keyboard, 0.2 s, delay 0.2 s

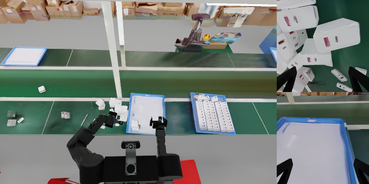R 195 1222 568, -2 33 94, 100 2 2, 99. L -207 1251 566, -2 90 44, -30 42 -86, 85. Camera 1338, 2 82 57, 100 -2 0

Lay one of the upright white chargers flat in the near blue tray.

L> d1
